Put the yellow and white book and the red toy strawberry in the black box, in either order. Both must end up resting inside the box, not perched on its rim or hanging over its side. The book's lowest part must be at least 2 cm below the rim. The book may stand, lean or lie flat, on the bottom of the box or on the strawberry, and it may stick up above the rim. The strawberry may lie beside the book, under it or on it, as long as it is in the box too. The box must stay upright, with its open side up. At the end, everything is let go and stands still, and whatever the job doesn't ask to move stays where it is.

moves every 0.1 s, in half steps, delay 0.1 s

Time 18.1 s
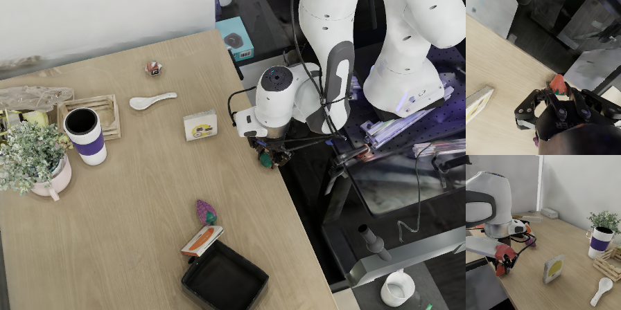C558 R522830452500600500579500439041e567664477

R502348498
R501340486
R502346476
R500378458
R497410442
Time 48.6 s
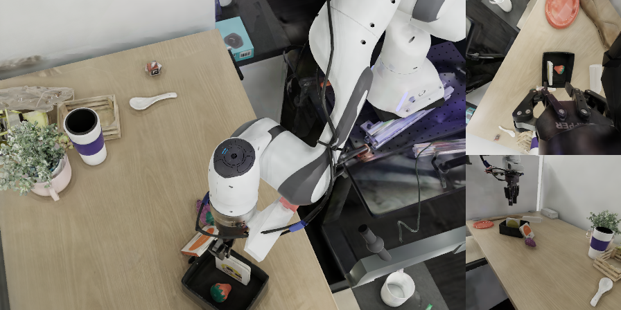C558 R499784371500600498444498417052e572672456

R496512502
R496508500
R494506499
R494504497
R493500495
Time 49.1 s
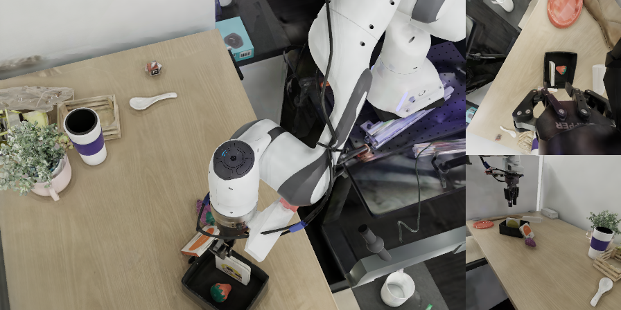C558 R499785372501600499444500417052e572672455

R493498495
R494498497
R496498496
hold
hold
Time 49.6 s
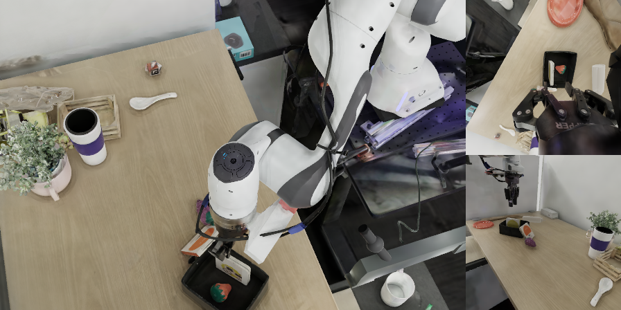C558 R499785372500600500445500416052e572673455

hold
hold
hold
hold
hold
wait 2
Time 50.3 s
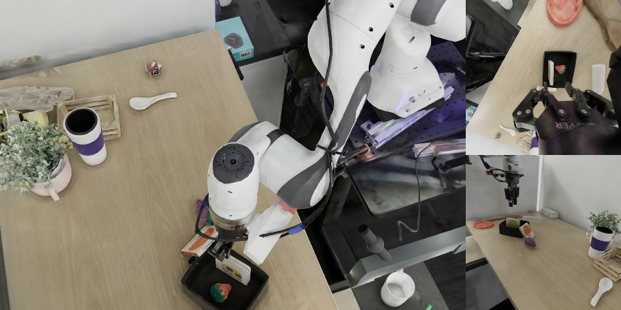C558 R498785372500600500445500417052e572673454

hold
hold
hold
hold
hold
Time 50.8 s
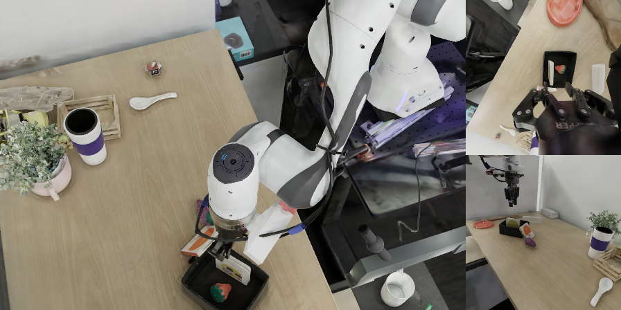C558 R498785372500600500445500417052e572673454

hold
hold
hold
hold
hold
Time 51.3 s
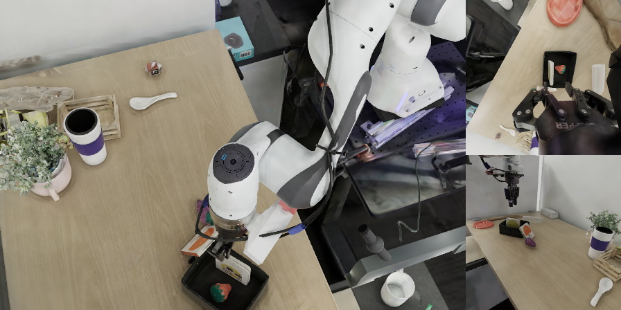C558 R498785372500600500445500417052e572673454

done
